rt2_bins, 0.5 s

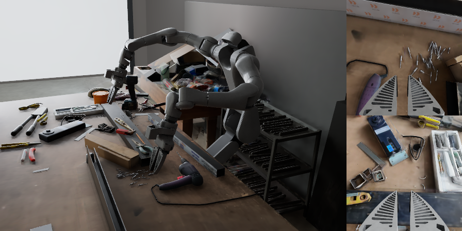R 623 -500 133, 40 3 -92, 8 -100 1, 30. L 584 369 61, 34 3 -94, 18 -98 3, 27. Camera 977 1679 822, -33 -88 -34, -94 35 0

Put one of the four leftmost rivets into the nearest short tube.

0 129 128 129 128 128 128 191 141 134 119 131 141 126 210
